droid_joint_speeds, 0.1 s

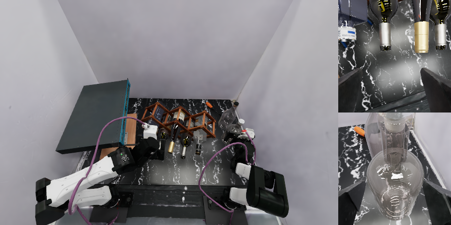R joints -19 79 15 61 -6 0, 358 -405 142, 97 -22 -5, -22 -98 1, 88. L joints -57 64 60 -42 -28 -36, 209 88 210, 73 -26 -63, -22 -96 15, 86. Camera -83 27 875, 63 -1 -78, 2 -100 3

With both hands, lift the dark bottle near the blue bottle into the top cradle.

[0.26, -1.67, -0.33, -1.29, 0.13, -0.23, 0.00, 0.00, 0.00, 0.00, 0.00, 0.00, 0.00, 0.03]
